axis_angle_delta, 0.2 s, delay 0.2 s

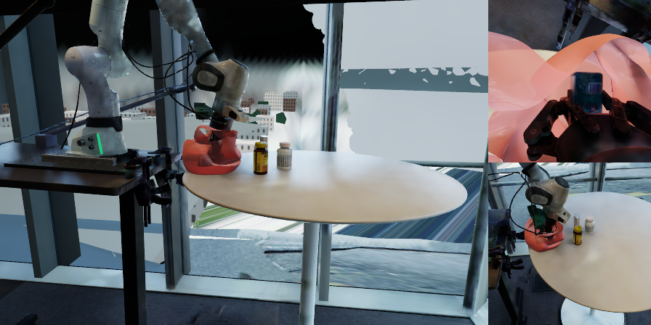R 413 -33 43, -33 6 -94, -32 93 17, 60. Camera 728 -1220 289, -16 97 -21, 99 16 0

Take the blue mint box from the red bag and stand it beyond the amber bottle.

position: -0.6 -0.8 11.0; rotation: 0.85 0.52 -0.04 1.0; gripper: 2.1
